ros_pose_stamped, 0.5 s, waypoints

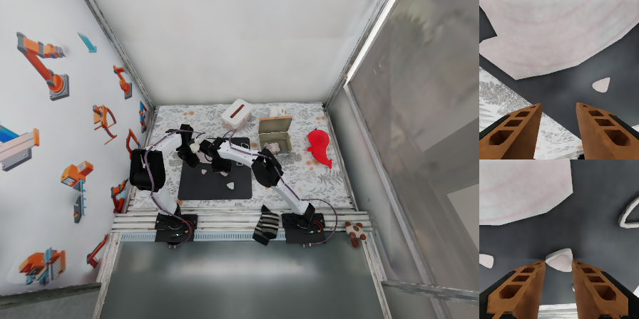R 260 86 24, -1 -2 -100, -10 -99 2, 34. L 306 261 47, -1 0 -100, -63 -77 0, 46. Camera -177 -15 954, 48 1 -88, -1 -100 -2
right_pose: {position: {x: 0.2602, y: 0.0862, z: 0.0237}, orientation: {x: 0.999, y: -0.051, z: -0.004, w: 0.009}}
right_gripper: {position: 0.0343}
left_pose: {position: {x: 0.3057, y: 0.2614, z: 0.0473}, orientation: {x: -0.941, y: 0.337, z: 0.003, w: 0.000}}
left_gripper: {position: 0.0458}

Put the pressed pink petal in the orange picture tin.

right_pose: {position: {x: 0.2609, y: 0.0867, z: 0.0230}, orientation: {x: 0.999, y: -0.050, z: -0.002, w: 0.010}}
right_gripper: {position: 0.0265}
left_pose: {position: {x: 0.3056, y: 0.2611, z: 0.0473}, orientation: {x: -0.942, y: 0.336, z: 0.004, w: 0.002}}
left_gripper: {position: 0.0378}
